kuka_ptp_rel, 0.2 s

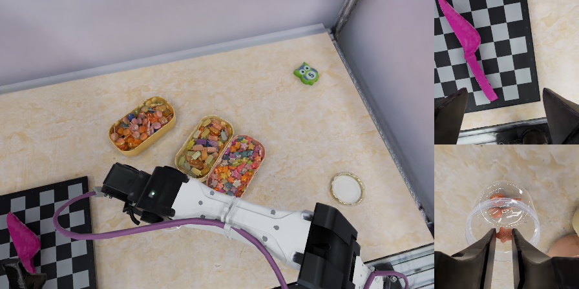R joints 55 129 115 -60 1 0, 275 82 71, 16 23 -96, 81 -58 0, 17. L joints 25 51 59 -64 21 27, 200 349 197, 62 -11 -78, -16 -99 1, 85. Camera 152 0 740, 36 -10 -93, -24 -97 1

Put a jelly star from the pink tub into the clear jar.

R: PTP_REL {A1 0.02, A2 0.07, A3 -1.22, A4 1.17, A5 -0.08, A6 -0.43}
R: GRIP(4.4)
L: GRIP(85.7)
